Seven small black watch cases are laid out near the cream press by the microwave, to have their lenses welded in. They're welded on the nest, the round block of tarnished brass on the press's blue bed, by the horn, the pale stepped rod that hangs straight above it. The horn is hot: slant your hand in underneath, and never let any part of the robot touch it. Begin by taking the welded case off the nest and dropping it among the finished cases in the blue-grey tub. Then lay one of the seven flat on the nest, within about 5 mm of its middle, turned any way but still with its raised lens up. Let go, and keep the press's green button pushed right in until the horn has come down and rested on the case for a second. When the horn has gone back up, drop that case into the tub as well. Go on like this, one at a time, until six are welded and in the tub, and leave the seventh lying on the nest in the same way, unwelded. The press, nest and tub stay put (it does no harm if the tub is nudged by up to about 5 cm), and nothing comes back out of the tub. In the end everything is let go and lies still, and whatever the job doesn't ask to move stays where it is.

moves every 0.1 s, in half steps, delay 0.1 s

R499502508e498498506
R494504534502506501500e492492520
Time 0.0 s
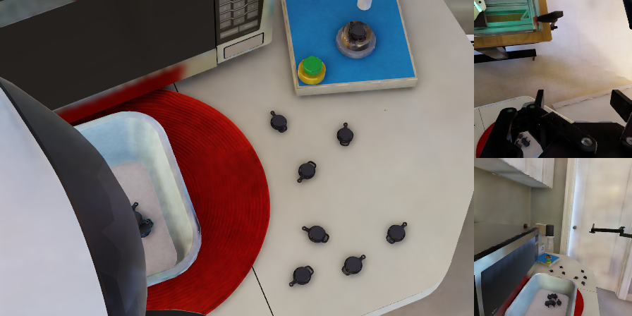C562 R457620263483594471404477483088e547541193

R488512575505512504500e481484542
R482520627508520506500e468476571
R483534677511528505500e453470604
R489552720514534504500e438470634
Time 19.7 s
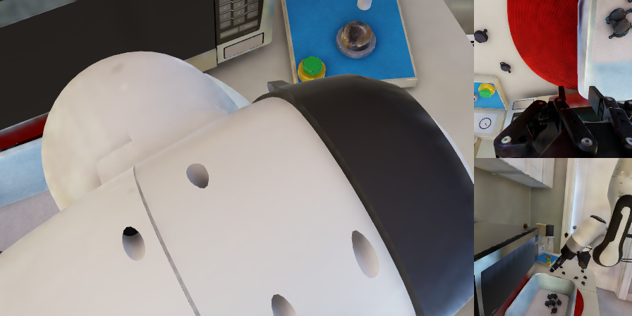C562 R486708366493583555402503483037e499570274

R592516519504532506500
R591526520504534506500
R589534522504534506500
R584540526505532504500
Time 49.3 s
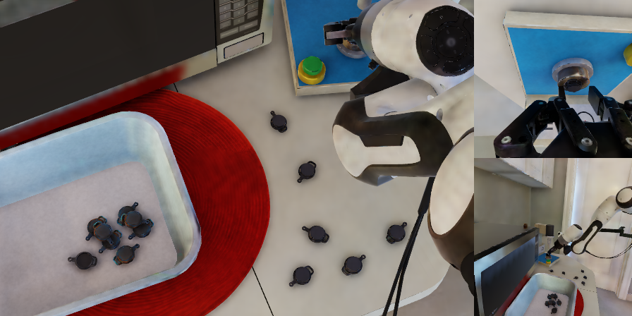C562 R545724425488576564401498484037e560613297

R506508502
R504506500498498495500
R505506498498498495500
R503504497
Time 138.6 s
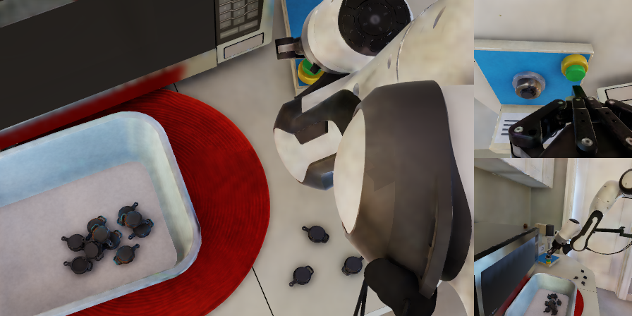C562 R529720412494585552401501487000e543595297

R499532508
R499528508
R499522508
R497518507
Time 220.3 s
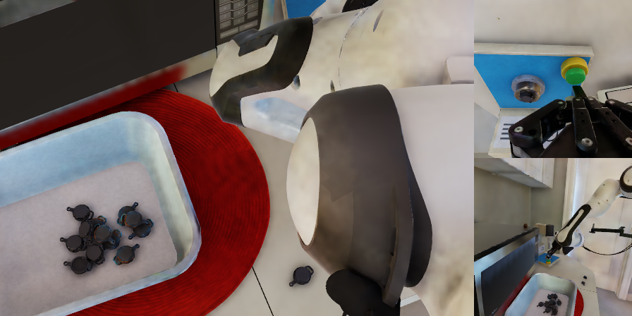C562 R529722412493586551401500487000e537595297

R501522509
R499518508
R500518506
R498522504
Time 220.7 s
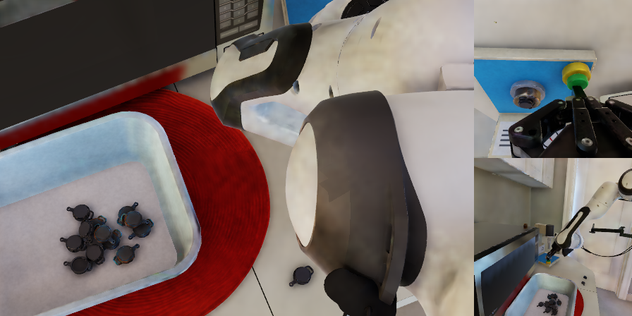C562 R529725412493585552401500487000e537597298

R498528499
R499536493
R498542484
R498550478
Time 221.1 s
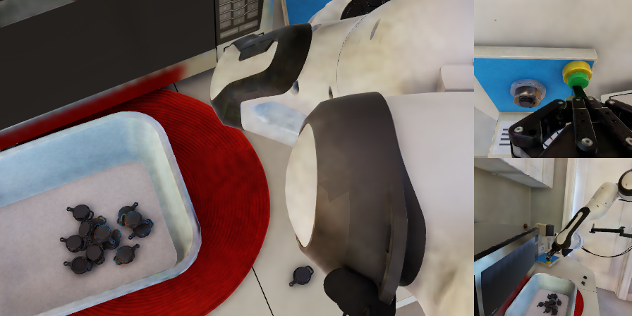C562 R529725413493585553401500488000e537598298

R498556473
R500560470
R499566467
R499570465
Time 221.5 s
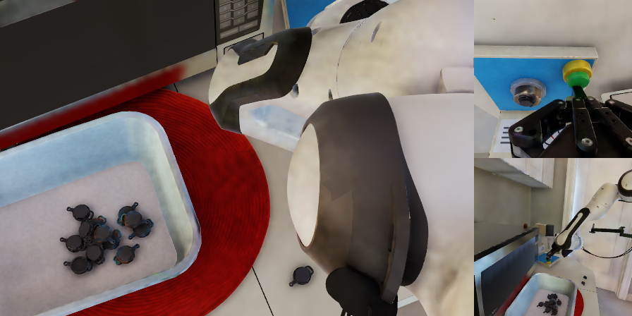C562 R529725413494584554401500488000e537599298

R498574462494496498500
R499580461494496498500
R500584459494496498500
R500588459492494499500
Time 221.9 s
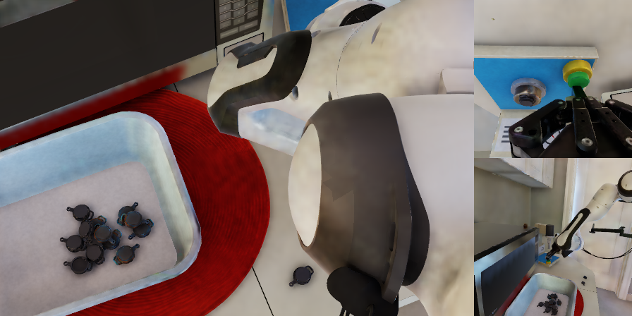C562 R529725413494583556401500489000e537599298

R499594456492494499500
R499598454490494498500
R500602452490494498500
R499608450490494498500
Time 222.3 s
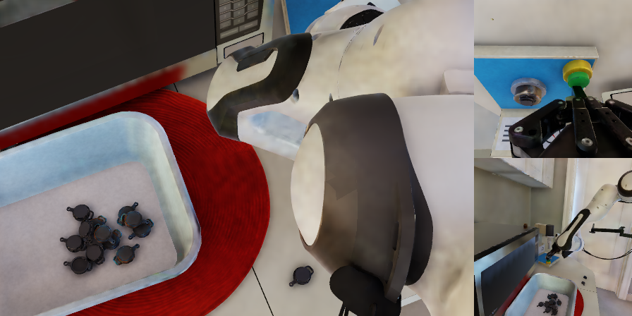C562 R529725413494582557401500489000e538599299

R499612450488494497500
R500616448487494499500
R499620445487494499500
R499620445486494498500
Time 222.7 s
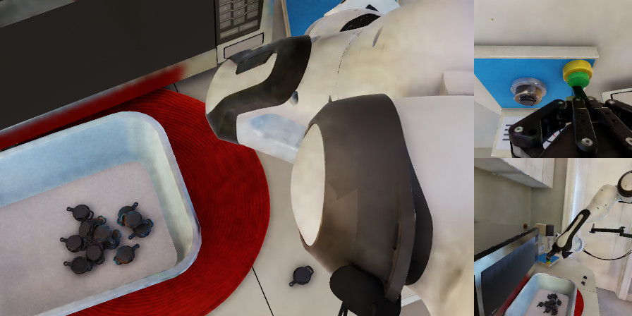C562 R529725413494581558401500490000e538600299

R499620445486492498500
R499618445486492498500
R499616445486492498500
R499612445486492498500
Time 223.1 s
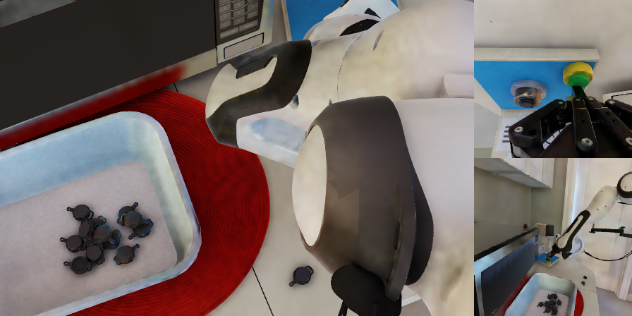C562 R529726413495581558401501490000e538601299

R499608445484492498500
R499606445483492499500
R499606445483492499500
R499606445483492499500
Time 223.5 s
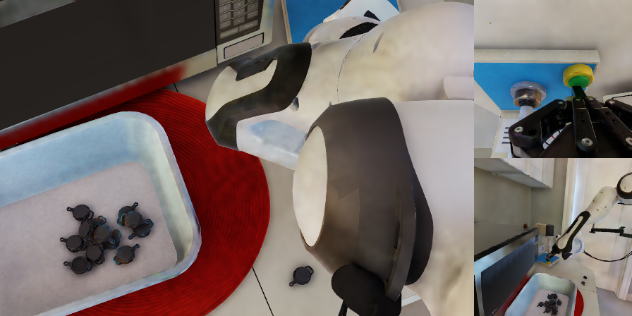C562 R529726413495581559401501490000e538602299

R499606445483492499500
R499606445484492498500
R499606445484492498500
R499606445484492498500
R499606445484492498500
R499606445484492498500
R499606445484492498500
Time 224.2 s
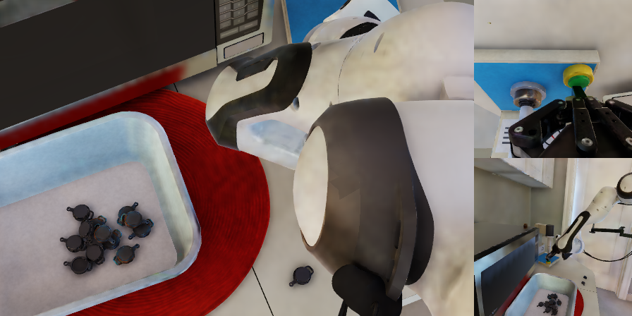C562 R529726413494581559401501490000e538602299

R499606445484492498500
R499606445484492498500
R499606445484492498500
R499606445484492498500
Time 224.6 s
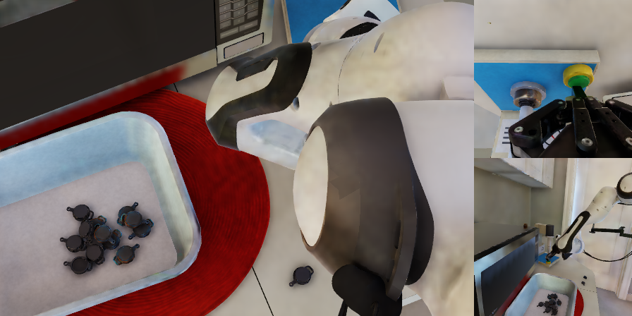C562 R529726413494581559401501490000e538602299

R499606445484492498500
R499606445484492498500
R499606445484492498500
R499606445484492498500
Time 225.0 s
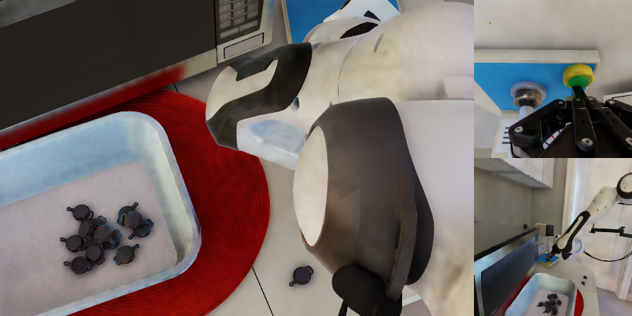C562 R529726413494581559401501490000e538601299

R498590452484492498500
R498574458484492498500
R498546469484492498500
R499518480484492498500
R498492484484492498500
R499470487486494498500
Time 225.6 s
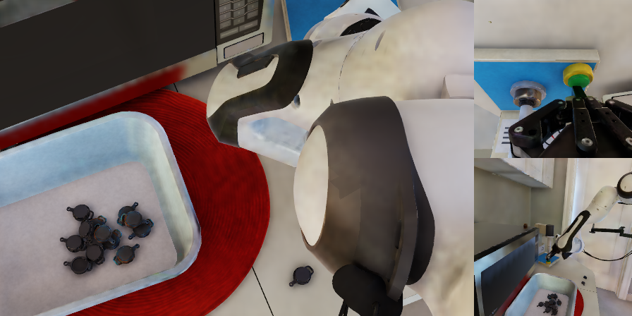C562 R529726413494582557401500489000e538601299

R512460486494498500533
R527450483501502498533
R550458478509508499530
R563466472513512501521
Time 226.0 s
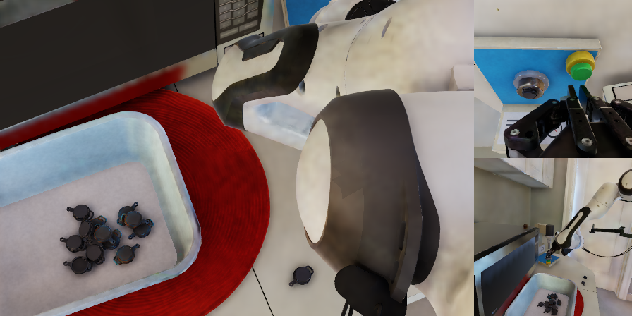C562 R531721415494582557401500489016e539598298

R564476470514512502512
R546482472511508500500
R533484477512504498500
R522484483512502498500
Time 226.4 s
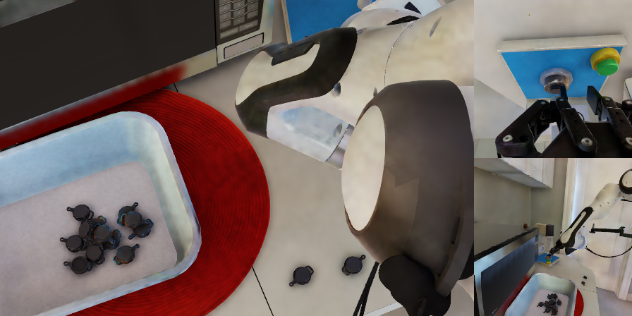C562 R541719413498578562400499497033e545596297

R518486488512500498500
R518490488512500498500
R517492490512500498500
R511494489510500498500
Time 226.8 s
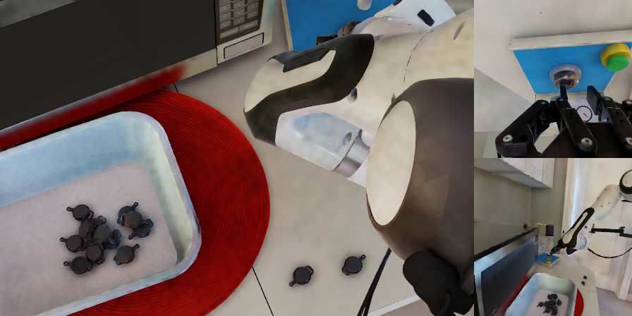C562 R545717413500575566400499500033e548597297

R504496495508498497500
R499496502510498498500
R498494506510496498500
R498496506509496499500
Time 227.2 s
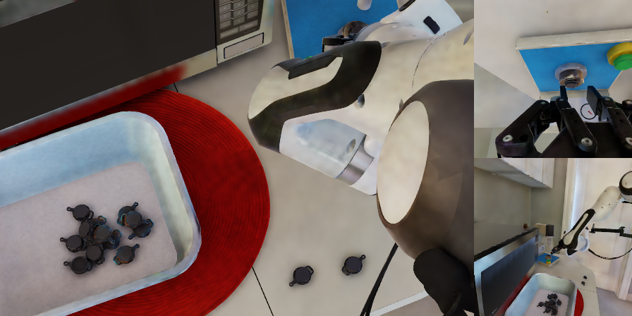C562 R546717413501573568400500501033e549598297

R500496504507498499500
R500496504e504504500
R498496504
R497496503
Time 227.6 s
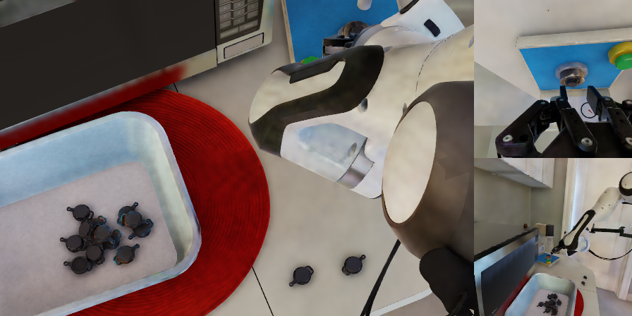C562 R547717413501572570400500501033e550599297

R497496503
hold
hold
hold
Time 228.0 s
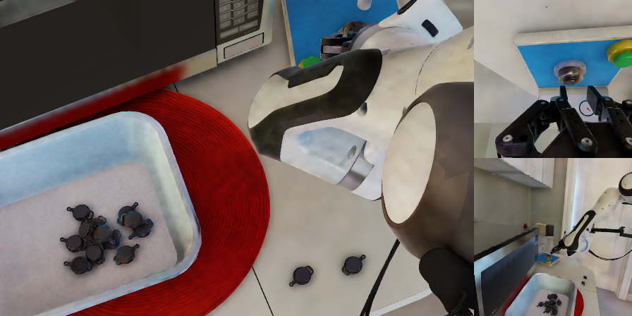C562 R546717414501571571400500501033e550599297

hold
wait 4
R501506513
R500514526
R501522539
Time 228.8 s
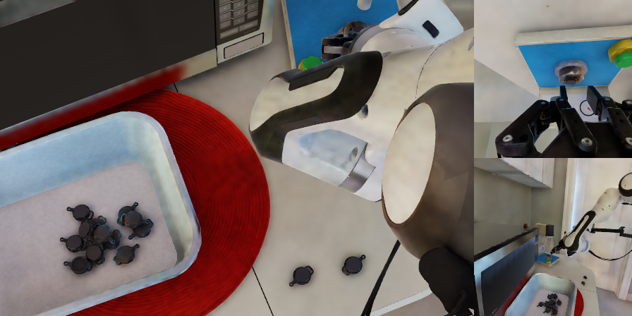C562 R547717414501570571400501501033e550600297

R497530544
R495532543
R492530540
R493526534
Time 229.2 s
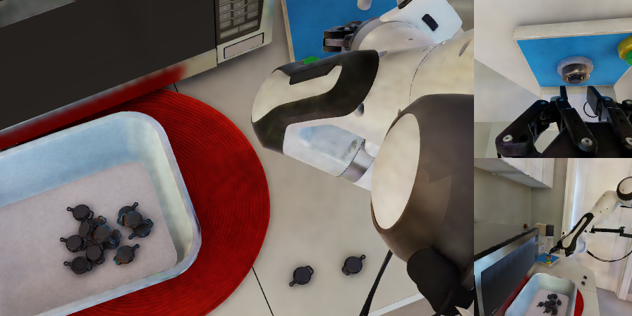C562 R547719419501569572400501501033e549605298

R494524530
R495520522
R495518517
R494518515
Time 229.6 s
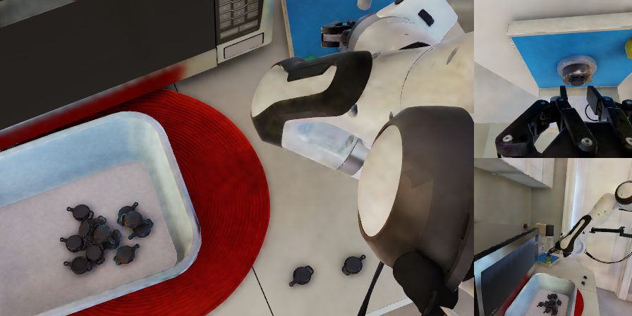C562 R547721423501569572400501501033e548609299

R495520513
R493522512495498502500
R494520510495498502500
R492516508
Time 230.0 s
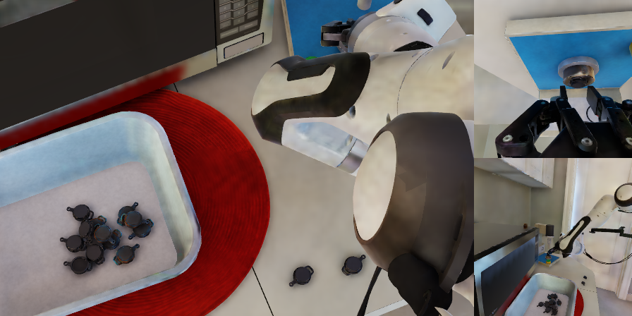C562 R547722424501569572400501501033e548611300

R493512506
R492510503
R490508502
R490508502
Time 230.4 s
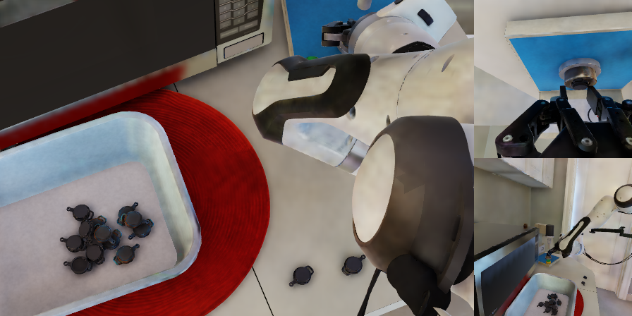C562 R548723425501569572400501501033e548612300

R492506503
R495504502
hold
hold
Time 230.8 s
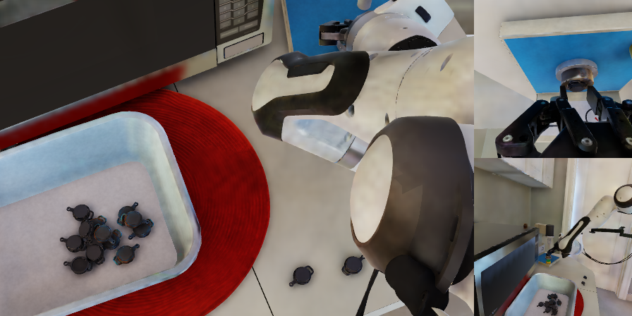C562 R546724425500570571400500500033e547612300

hold
hold
hold
R503498499500500500481
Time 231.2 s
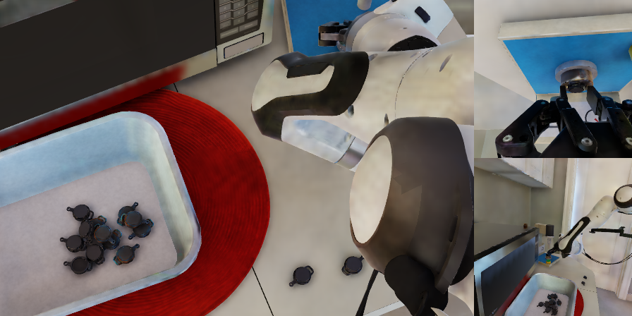C562 R546724425500571571400500500033e547613300

R503498499500500500481
R501498498500500500484
R501498498500500500492
R501498498500500500492
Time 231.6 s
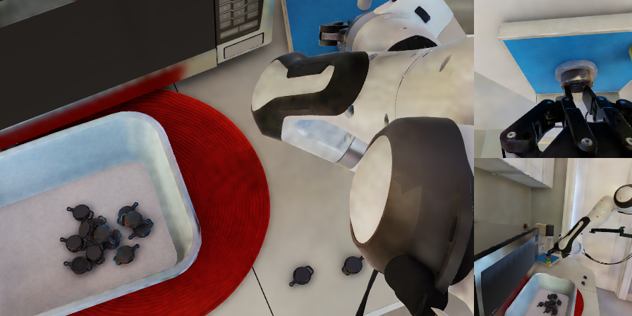C562 R546724425500571571400500500022e547612300

R501498498500500500492
R501498498
R501498498
R501498498
R501498498
R501498498
R501498498
R501500498
R501498498
R500488489498502499490
R498476478
R484464461490504498490
R469452444483506499490
R452446428477508499490
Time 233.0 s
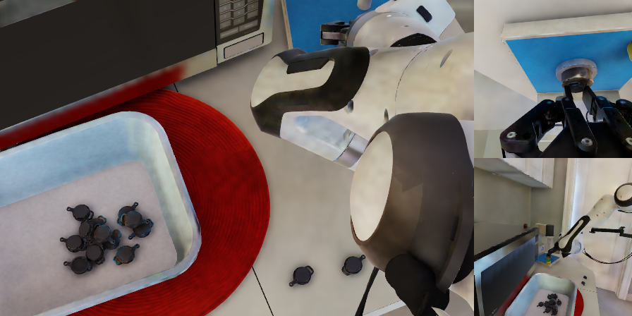C562 R546723424501571570400499502022e546609299

R439444416472510499490
R441448417474510500490
R440456415478512500490
R439466412482514501490
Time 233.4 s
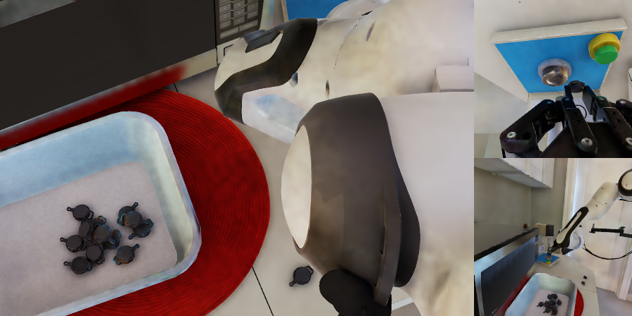C562 R537716416503578563400501504022e535597298

R438474409486514503490
R456482430490512502490
R452480433492512503490
R451478434493514501490
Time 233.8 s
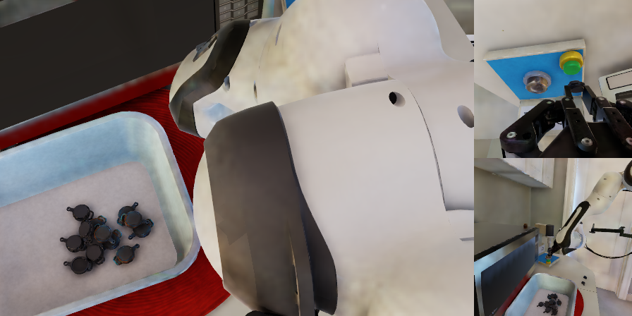C562 R528714407506581558400501508022e523588294

R440476430493514501490
R448476444495512502490
R440476441494512504490
R441476439494512504490
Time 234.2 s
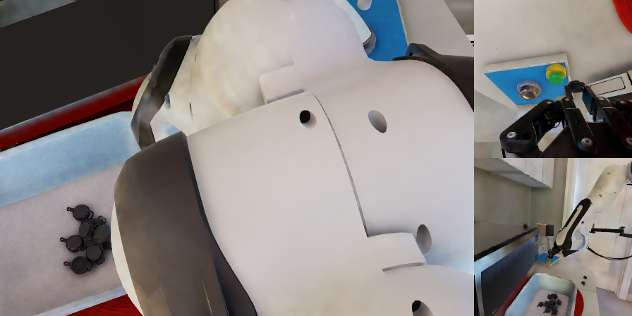C562 R520713399508582556401502512022e513584290

R437474433494514504490
R449476446496512505490
R442476446496512505490
R439476442496512505490
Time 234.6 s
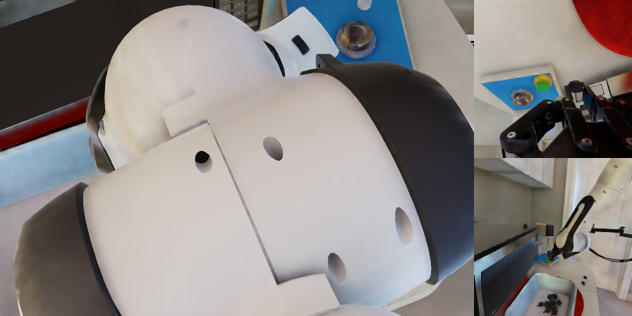C562 R512711391510584554401502516022e503581284

R434474436494514504490
R445476449497512503490
R440476447497512503490
R437478444496512505490
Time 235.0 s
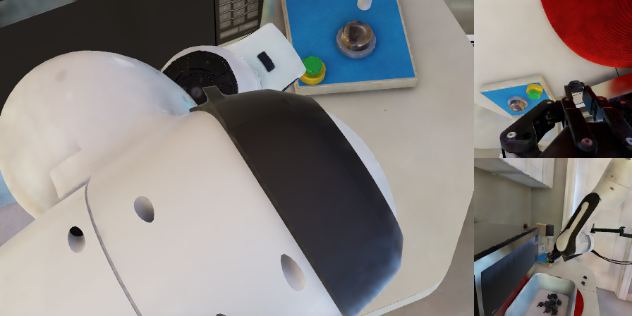C562 R503710384512585552402502520022e492580276

R432478439496514505490e430484419
R446478454498510504490
R442480452498512504490
R441484450497512503490
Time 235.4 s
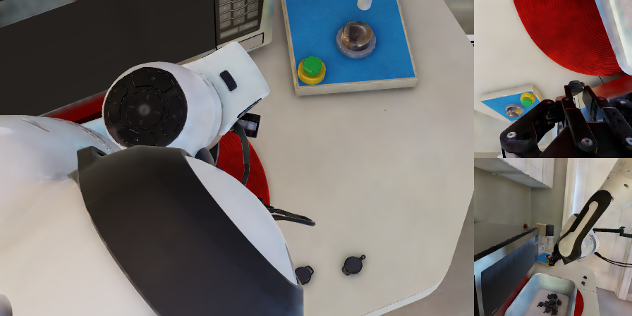C562 R494709376513586550403501524022e483579267

R432484444497512503490
R445486460499510502490
R441490458500510500490
R440496456500512500490
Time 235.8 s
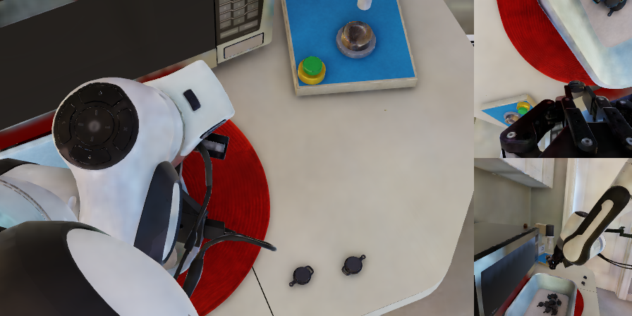C562 R485707368514587547404501527022e476578257

R433498453500514500490
R445496466502510501490
R443506466503510499490
R444518464503512499490
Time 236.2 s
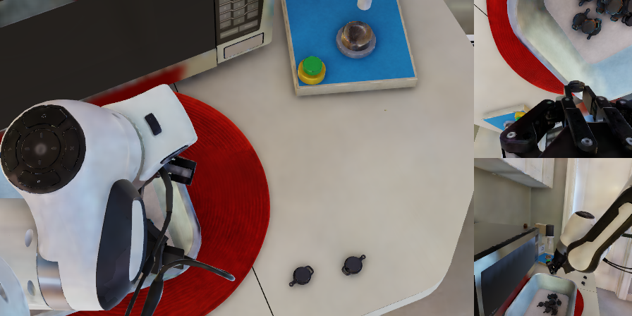C562 R477708360515588544405501531022e470580247

R436526461502514501490
R448518474504512500490
R446528478504512500490
R450536486504512500490
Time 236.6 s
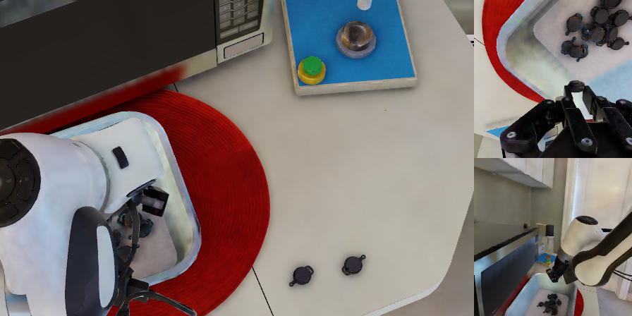C562 R470713353517589542406501535022e465584240

R449542487506512500490
R455532499506508500490
R457530499506508500490
R458528502506506502490
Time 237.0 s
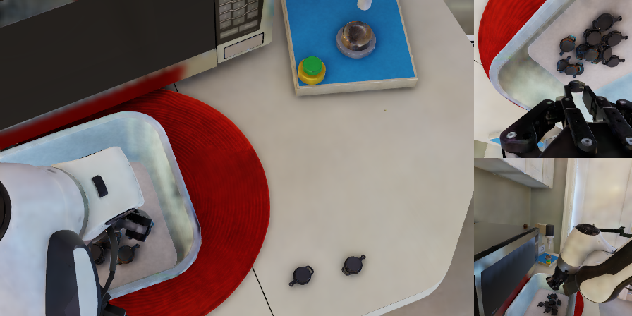C562 R466718348520589541408502539022e462589236

R458526502506506502490
R460522503506506502490
R462520502506506502490
R465514505505506504490
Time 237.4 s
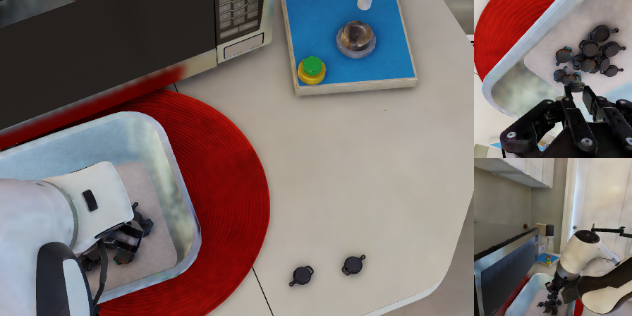C562 R464722347521589541409503541022e460593234

R466512503503504503490e493520495
R466512503503504503490
R464512503503504503490
R466512503503504503490
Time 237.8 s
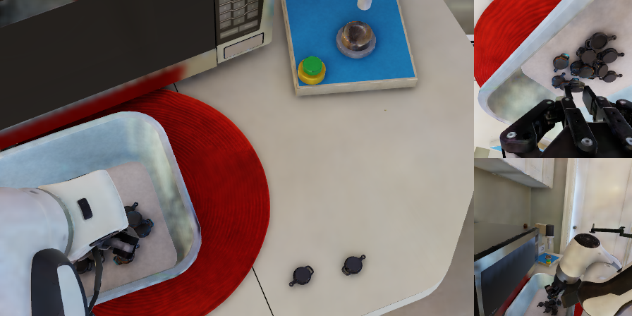C562 R463724346521589541409502542022e459595233

R470508505504504502516
R472506506504502502516
R473502508504502502516
R475500509504502502507
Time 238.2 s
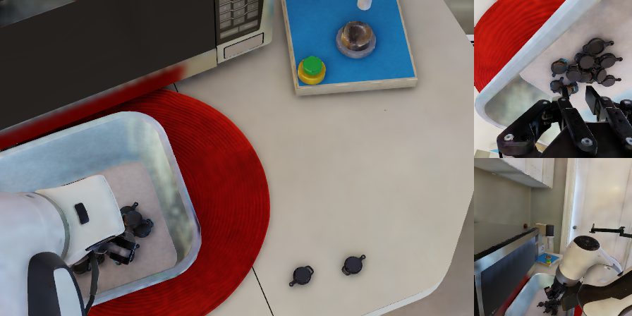C562 R462726346521589541409502542033e459596233

R475498509
R475498507
R480498507
R487498505
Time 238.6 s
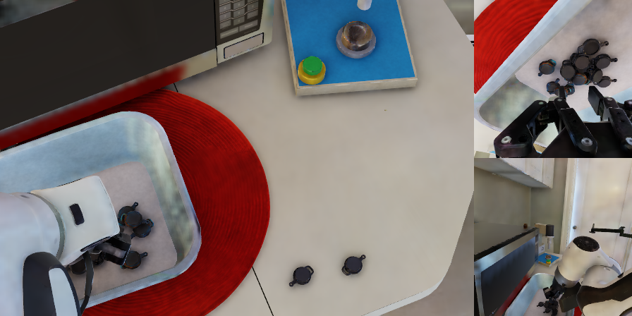C562 R460726346520589541410501543037e458597233

R496498505
R502498505
R503498503
R504498502
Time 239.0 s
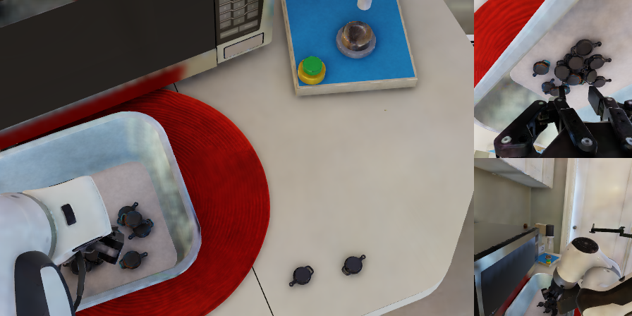C562 R458726347521588542410501543037e458598232

hold
hold
hold
R512486496500502500509
R524474495502504501509
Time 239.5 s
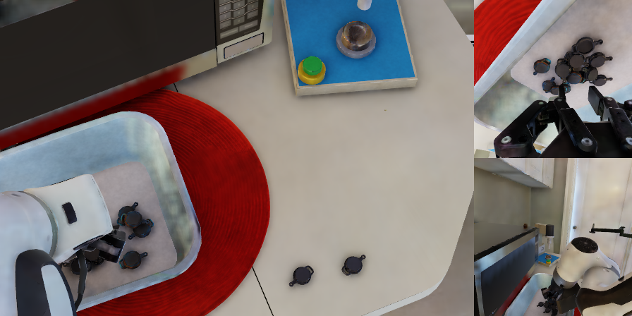C562 R459726347521588542410501543038e458598232

R545450491503508499507
R565432484505512498500
R589414472505516498500
R607404462504520500500
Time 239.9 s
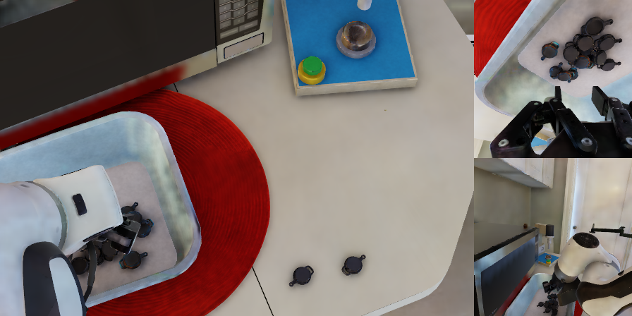C562 R464720349524586545411501546046e458597230

R613422456502520501500
R611442453499518502500
R606460453499516502500
R576472462501512503500
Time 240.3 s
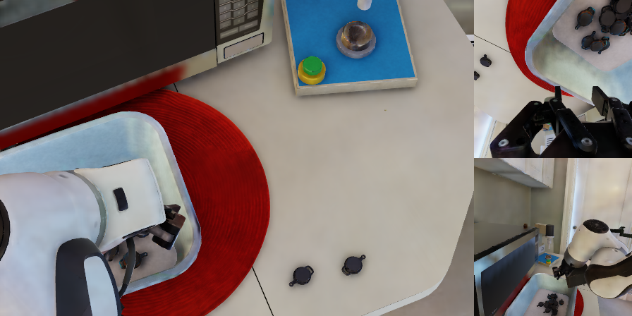C562 R480709347531584545416502554046e459590226

R574482468503510503500
R576488473506508502500e520456519
R587492473507510503500
R570496477507508505500
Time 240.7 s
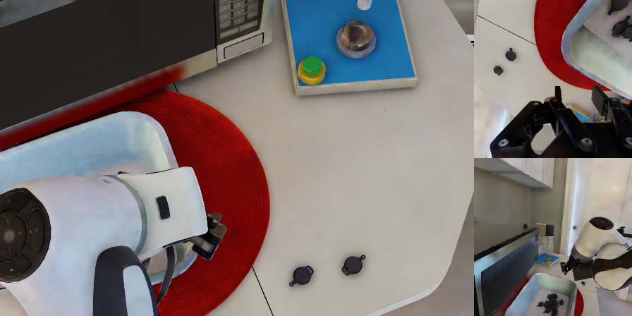C562 R493708344536583543420504560046e461588226

R571506480507510505500
R570512482506510507500
R579518481507510505500
R565514484505508504500
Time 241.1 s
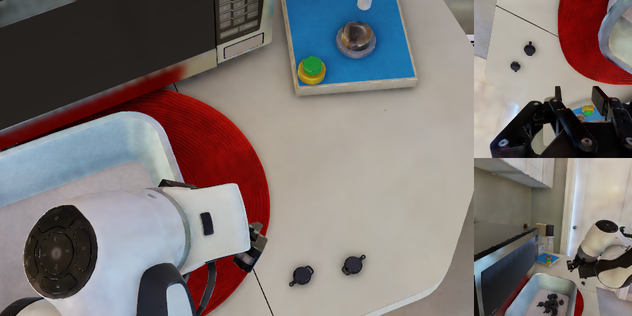C562 R505709342540581543423503564046e461587230

R565520484505508504500
R564526486506506502500
R572534484506508502500
R560524486504504502500
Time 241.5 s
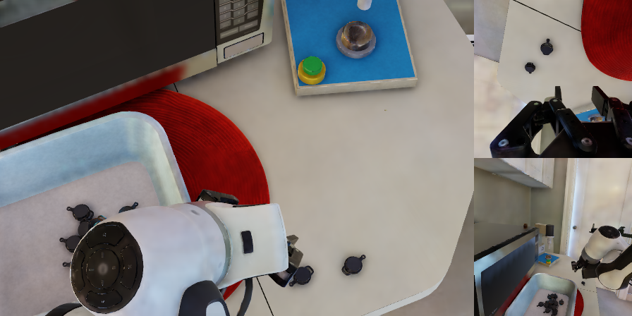C562 R515714340543580542428502569046e463588238

R565524490504506500500
R565524490504506500500
R565526490507506499500
R553520492505504498500
